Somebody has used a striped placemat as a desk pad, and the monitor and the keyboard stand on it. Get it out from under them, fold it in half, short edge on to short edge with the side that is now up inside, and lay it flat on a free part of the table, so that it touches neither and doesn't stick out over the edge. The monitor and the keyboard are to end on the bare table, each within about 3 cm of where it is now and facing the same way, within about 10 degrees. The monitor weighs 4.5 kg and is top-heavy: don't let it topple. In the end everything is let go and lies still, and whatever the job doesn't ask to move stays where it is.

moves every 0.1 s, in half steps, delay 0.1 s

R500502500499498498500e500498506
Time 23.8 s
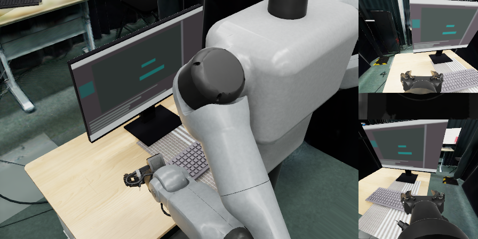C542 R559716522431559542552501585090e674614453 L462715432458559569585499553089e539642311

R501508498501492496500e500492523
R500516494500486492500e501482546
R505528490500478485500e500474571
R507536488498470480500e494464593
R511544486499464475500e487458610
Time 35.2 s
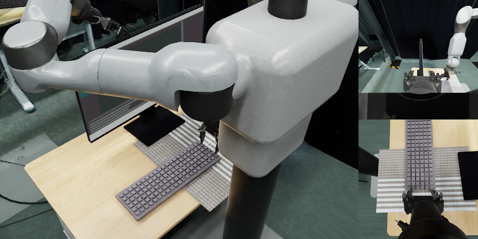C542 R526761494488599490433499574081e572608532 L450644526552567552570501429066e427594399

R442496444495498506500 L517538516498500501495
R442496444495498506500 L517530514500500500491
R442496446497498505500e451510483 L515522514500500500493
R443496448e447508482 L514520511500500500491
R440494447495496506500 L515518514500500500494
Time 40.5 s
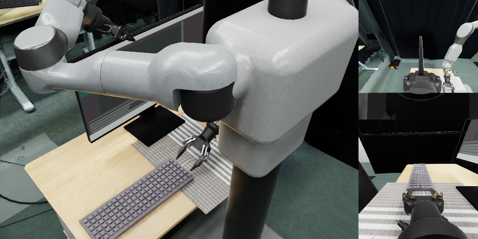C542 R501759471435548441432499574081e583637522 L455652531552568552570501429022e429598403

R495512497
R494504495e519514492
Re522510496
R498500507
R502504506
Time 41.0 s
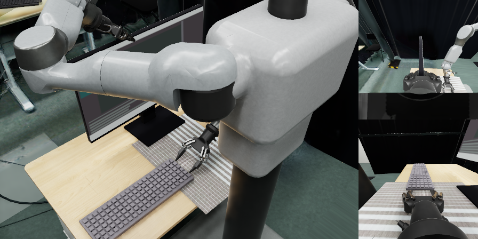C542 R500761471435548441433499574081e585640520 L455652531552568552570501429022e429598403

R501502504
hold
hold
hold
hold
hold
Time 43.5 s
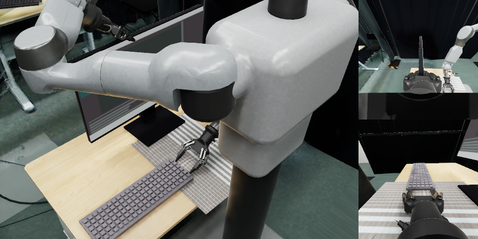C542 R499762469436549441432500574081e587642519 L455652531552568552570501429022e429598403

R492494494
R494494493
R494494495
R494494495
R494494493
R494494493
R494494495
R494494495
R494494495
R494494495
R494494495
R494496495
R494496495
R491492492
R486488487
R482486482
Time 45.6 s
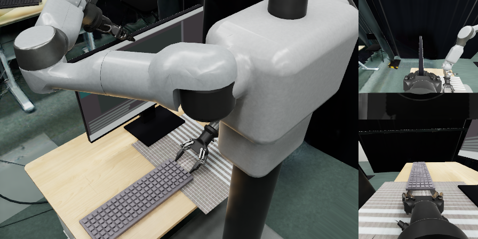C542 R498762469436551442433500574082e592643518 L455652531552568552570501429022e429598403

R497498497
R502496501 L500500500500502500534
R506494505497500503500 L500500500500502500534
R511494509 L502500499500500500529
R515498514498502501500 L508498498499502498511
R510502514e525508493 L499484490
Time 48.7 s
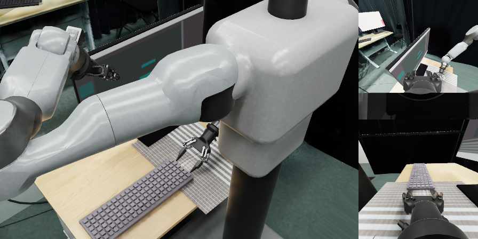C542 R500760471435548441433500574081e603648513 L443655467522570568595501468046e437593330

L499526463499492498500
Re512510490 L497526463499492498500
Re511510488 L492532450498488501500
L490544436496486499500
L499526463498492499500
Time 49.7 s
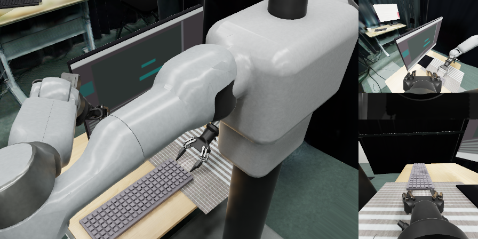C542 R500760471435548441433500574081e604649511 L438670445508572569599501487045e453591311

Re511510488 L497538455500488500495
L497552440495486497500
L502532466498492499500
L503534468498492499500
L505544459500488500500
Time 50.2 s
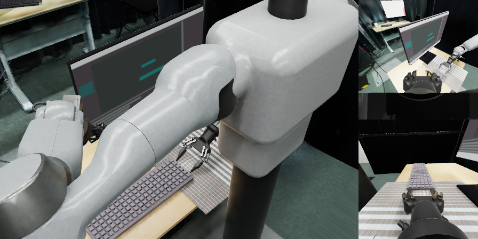C542 R500760471435548441433500574081e605650510 L437678436502573569600501496041e459589306

L505556446498484499500
L509536468497492497500
L509536472498492499500
Re507508489 L507548467500488500500
Re509508489 L515564452497486497500
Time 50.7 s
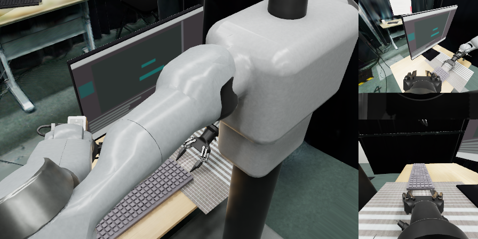C542 R500760471435549441433500574081e605651510 L437690426494573568600501508041e462587304

L509540468498492499500
L505538469498492499495e492488507
L506550465498488501495e484488511
L514566454495486497500
L512542471497492497500
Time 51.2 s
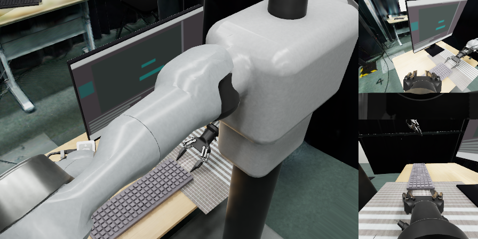C542 R500760471435548442433500574081e606651509 L439702417487574566598501518037e460585305

L509540472498492499500
L507550467500488500500
Re507508489 L516566454497486497500
Re507508489 L509542468497492497500
L508540471498492499500
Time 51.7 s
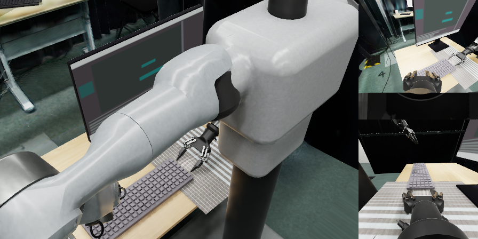C542 R500760471435548442433500574081e607652508 L441713409483575563596500527036e456587308

L507550467498488501500
L515566452495486497500
L510542470498492499500
L509542468498492499500
L508552464498488499500
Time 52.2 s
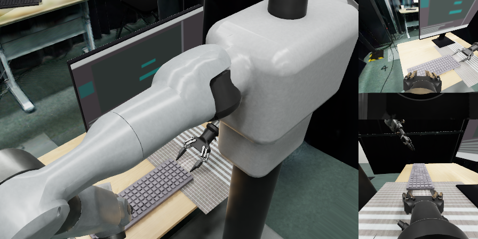C542 R500760471435548442433500574081e607652508 L442725401475576561593500537036e449591314

L513564452496488499500
L508540471498492499500
Re507508489 L509536472498494499494
Re507508489 L505536476500492500494
L510540470498492499500
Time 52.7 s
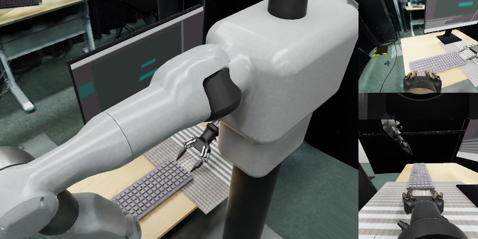C542 R500760471435548441433500574081e608653507 L444735394471576558590500544032e444597320

L505532476498494499500
L503524482498496499500
L502518487e501514502
L503514491500496500500e502514499
L502512491
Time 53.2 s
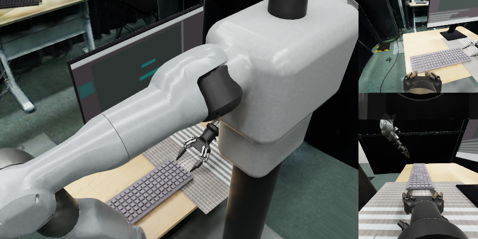C542 R500760471435548442433500575081e608653507 L445741389469577556588500548031e442601324

L502514491
L500514492498498501500
L502514491498496501500
Re505508490 L505510494
Re505508490 L503506495
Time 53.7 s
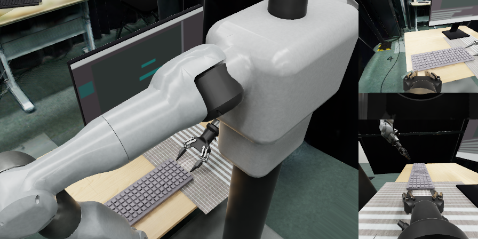C542 R500760471435549441433500574081e609653506 L445744388468577555587501550031e441604325

hold
hold
hold
hold
hold
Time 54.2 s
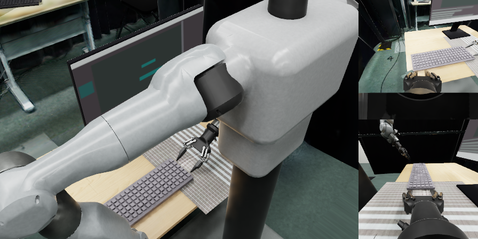C542 R500760471435548442433500574081e609654505 L445744387467577554586501550031e441604326

hold
hold
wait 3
L499514502500496500500
L498526507500490500500
L497544511500486500500
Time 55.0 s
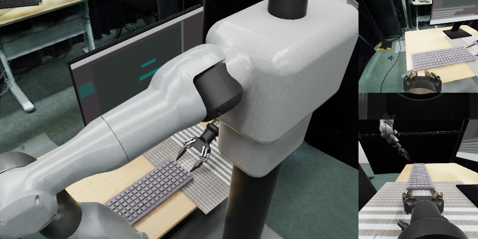C542 R500760471435548441433500574081e609654505 L445747388466577553585501553031e441608328

L493554512500482500500
L491550513500486500500
L489540514500490500500e511542507
L485530513e513530496
L486524515
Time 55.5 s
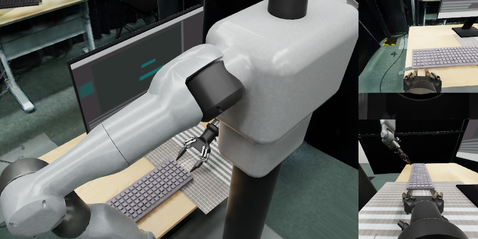C542 R500760471435548441433500574081e609654505 L444758391460578549578500563031e440618334

L482512518
L481504520
L480498523
L478496525e507500489
L474494531e507500488
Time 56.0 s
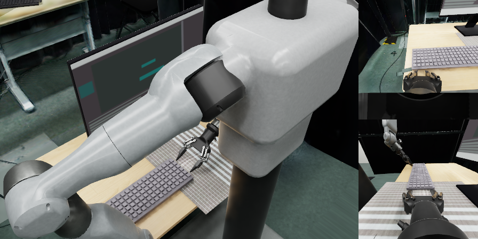C542 R500760471435548441433500574081e609654505 L441760394461579548578500562031e440620335

L468490532
L471492529
L471492529
L476490526
L483492522
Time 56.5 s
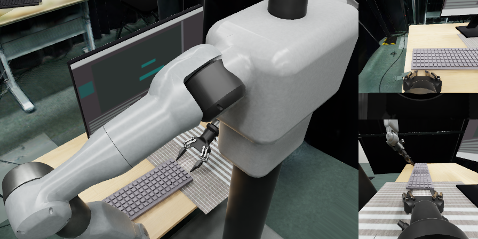C542 R500760471435548441433500574081e609654505 L437760397461579548578501563031e441619333

L495482510
L501472504
L504456507503504503500
L506448507502508501500e508462464
L506436513502514501507e510446457
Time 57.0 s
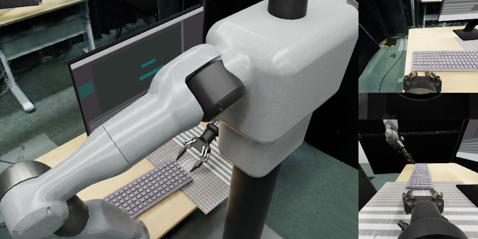C542 R500760471435548441433500574081e609654505 L438753397461577550580501560031e441615330

L503426518504518501507
L504438520504514499508
L497452518502508501500
L500474515
L498490509
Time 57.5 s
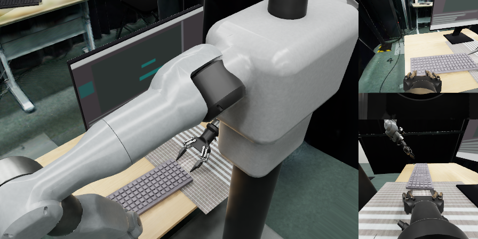C542 R500760471435548441433500574081e609654505 L439741400466577555586501551040e443605323

L497496505
L497496505
L497496505
L497496505
L499496502
L499498502
hold
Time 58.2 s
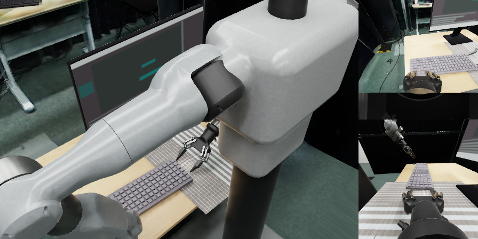C542 R500760471435548441433500574081e610654505 L438740400466576555586501551040e443604323

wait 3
R499502498500504500500 L501488516502508499500
R498502494500508500500 L499476532502514501500
R501502489500508500500 L493462548505516503500
R502502491500508500500 L498456557507520502500
R500502494500508500500 L496454557507520502500
R496500495 L496456556505520503506
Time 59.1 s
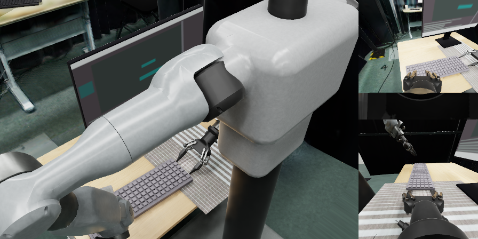C542 R500761469431548446438500578081e611654504 L439732412476574563593500536040e444601321

R494498495 L497454559505522503506
R491496497 L495452562507522502500
R493496498 L495468539504512501500
R490496495 L494468537502512501500
R485496492 L501462546504520501500
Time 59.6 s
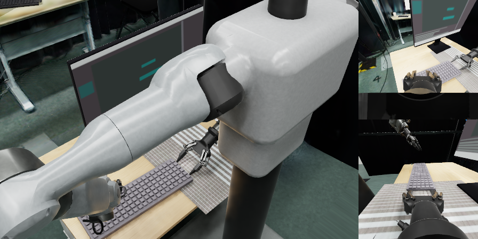C542 R499761468431549446439500579081e612655504 L439722426488571569598499518045e444598321

R482494489 L493448562507522502500
R484494488 L492468538503512503500
R479494485 L494464537505512503505
R476492482 L504456541502516501505
R473492479 L497442553505518503500
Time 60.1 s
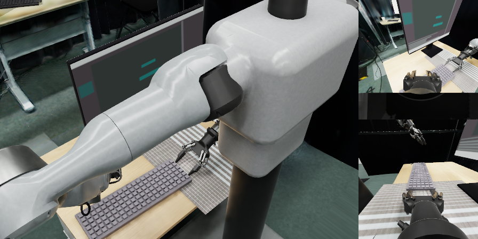C542 R498761467431550447439500579081e611655503 L439713436496569572600500505049e444597321

R478492483 L498460536504512501500
R478490482 L499462532502512501500
R476492482 L504452536502514499500
R473492481 L502436548504516501500
R478492482 L500458529502510501500
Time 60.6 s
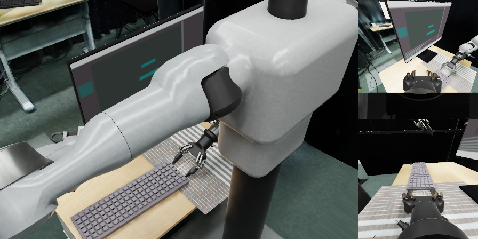C542 R494761464431550447439500579081e610656503 L440700446506568573600500491049e444597321

R481492485 L500458527502510501500
R478492483 L507448531500514500505
R475492480 L502432543502514501500
R478492482 L505454530502510501500
R478492482 L504456528502510499500
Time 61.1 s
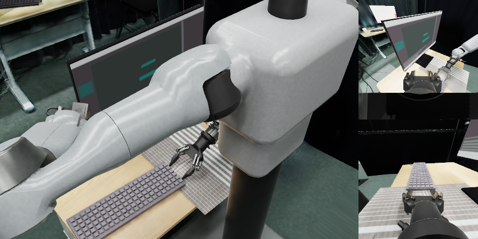C542 R492761462432550447439500579081e608657502 L440688454513567573598501482054e443597321

R500500500500500500500 L500500500500500500500
R500500500 L500500500500500500500
R493500496 L511510488495502497500
R494498500
hold
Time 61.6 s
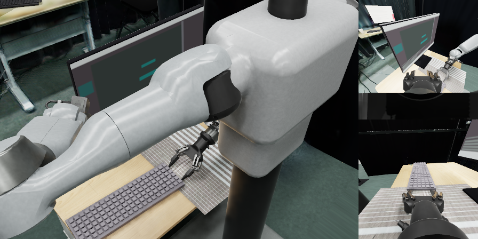C542 R492761462432550446438501579081e608657502 L442687454515567572598500479054e443597322

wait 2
R492498500501502502500 L501486510500504500500
R488496501499504504500 L504470520500508500500
R487494498 L501450533502510499500
R486492494 L501440537504512499500
R483490492 L501442537504512501500
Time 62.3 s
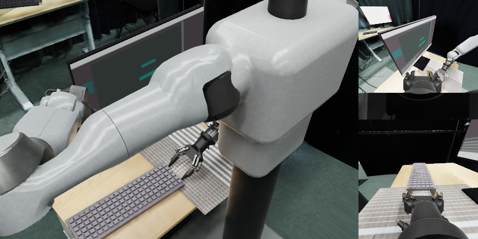C542 R491761462431549447439500579081e608658501 L443678459521567571596499472054e441597324

R480490489 L500444535502512501505
R480490487 L503440537502514501505
R479490485 L500434542502514501500
R484490488 L497462526502506501500
R482490489 L498464528502506501500
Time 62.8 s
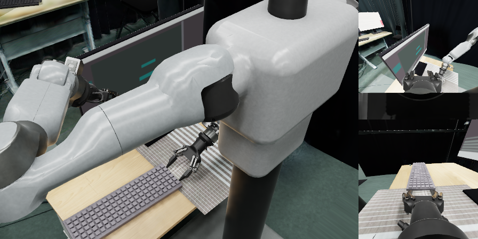C542 R489761461431549448440500580081e607658501 L445664469529566570592501462058e437599331

R481490487 L504456534500512500500
R479490485 L504438549502514499500
R482490489 L498462530502506499500
R482490489 L501466531502506501500
R480490487 L507460539500510500500
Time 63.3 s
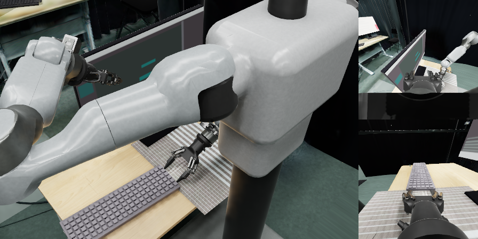C542 R487761459431549448440500580081e606659500 L446655476534566567589500454058e433599339

R480492487 L508450550500512500500
R479492485 L505452551500512500500
R479492485 L508454554501512502500
R479492485 L507458552501510502500
R479492485 L509458552500510500506
